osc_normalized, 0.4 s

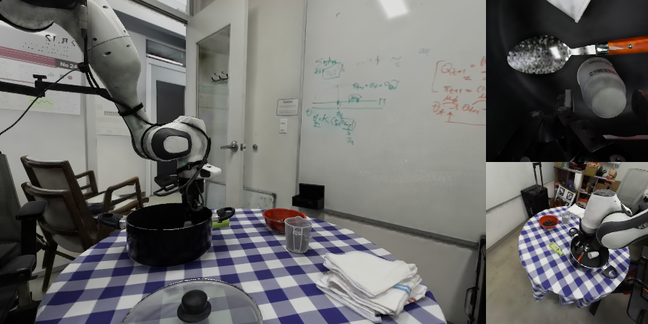R 585 156 52, 0 0 -100, -1 100 0, 57. Camera 360 -541 338, 50 86 -10, 87 -50 3

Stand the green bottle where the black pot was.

[0.012, 0.005, 0.135, -0.006, -0.013, -0.006, -0.35]
